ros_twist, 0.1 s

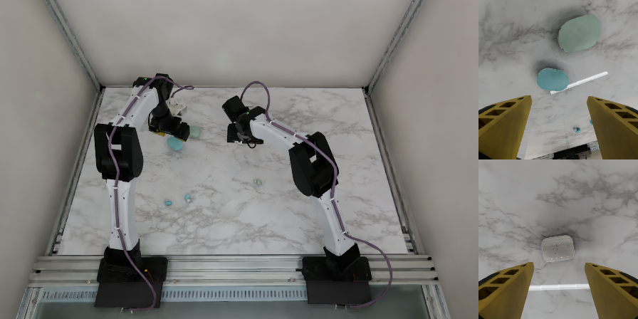R 456 -36 52, 43 -2 -91, -3 -100 0, 74. L 444 223 72, -1 -12 -99, -35 -93 11, 76. Camera -164 1 956, 50 -1 -86, -1 -100 1

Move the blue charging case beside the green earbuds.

right_twist: {linear: {x: 0.000, y: 0.000, z: 0.000}, angular: {x: 0.00, y: 0.00, z: 0.00}}
right_gripper: {position: 0.074}
left_twist: {linear: {x: 0.011, y: 0.001, z: -0.010}, angular: {x: 0.05, y: 0.02, z: -0.15}}
left_gripper: {position: 0.077}
